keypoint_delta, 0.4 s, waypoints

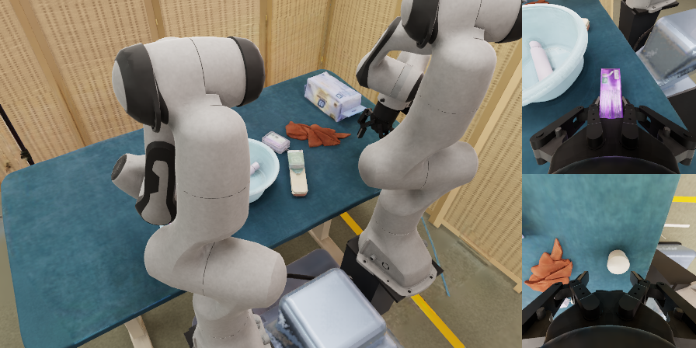R 359 857 963, -26 96 -13, 51 2 -86, 82. L -146 910 676, 58 81 10, 18 0 -98, 37. Camera 942, 0 72 69, 100 0 0

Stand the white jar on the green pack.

R516504486510504497505501505 L500500500499500504501500496
